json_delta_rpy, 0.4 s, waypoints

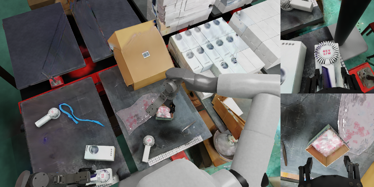R 402 -212 110, -2 4 -100, 94 34 0, 71. L 237 254 89, -21 -61 -76, -95 32 1, 49. Camera 121 66 1043, 39 -18 -90, -42 -91 0

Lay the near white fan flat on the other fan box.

{"right": {"position": {"x": 0.1, "y": -0.1, "z": 0.0}, "grip": 1.00}, "left": {"position": {"x": 9.2, "y": 12.7, "z": 59.0}, "rotation": {"roll": -0.8, "pitch": -3.3, "yaw": 2.3}, "grip": 1.00}}
